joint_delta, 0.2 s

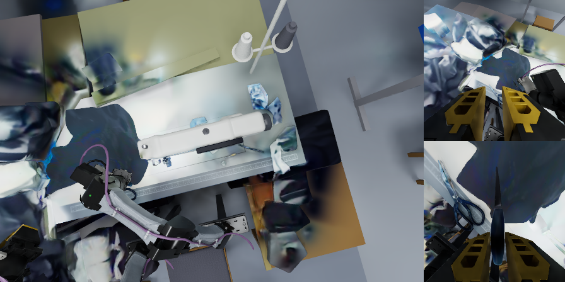R joints 46 125 116 -74 -5 -5, 303 175 119, 3 15 -99, 79 -62 -7, 19. L joints 42 79 116 -83 12 12, 240 333 401, 64 30 -70, 43 -90 0, 22. Camera 309 -182 952, 8 -2 -100, -24 -97 0

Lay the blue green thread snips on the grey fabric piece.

R526547549559535564481 L500500500500500500501
